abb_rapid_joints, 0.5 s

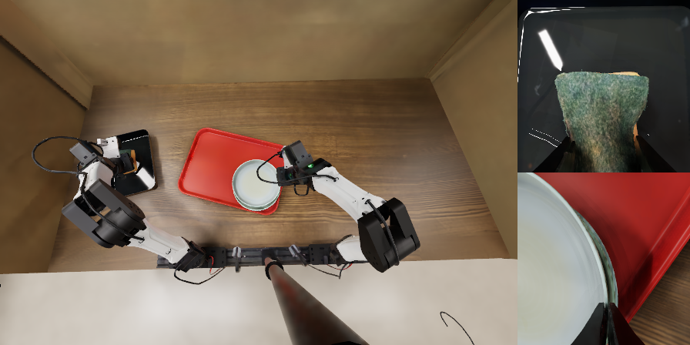R joints 28 92 52 -30 -12 21, 279 -58 64, 20 34 -92, 19 -93 -31, 3. L joints 44 114 74 -22 14 27, 363 542 58, 50 14 -85, 26 -97 -1, 37. Camera 31 28 896, 31 0 -95, -3 -100 0
T_ROB_R: MoveAbsJ [27.9,91.7,51.6,-30.0,-11.7,20.8], vmax, fine, tool0;
T_ROB_R: g_MoveTo 2.5;
T_ROB_L: MoveAbsJ [43.6,114.4,73.9,-22.0,13.6,26.6], vmax, fine, tool0;
T_ROB_L: g_MoveTo 37.0;

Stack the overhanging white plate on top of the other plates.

T_ROB_R: MoveAbsJ [28.4,92.2,49.4,-28.7,-11.7,21.3], vmax, fine, tool0;
T_ROB_R: g_MoveTo 0.1;
T_ROB_L: MoveAbsJ [43.5,117.6,72.5,-20.4,13.4,27.1], vmax, fine, tool0;
T_ROB_L: g_MoveTo 33.3;
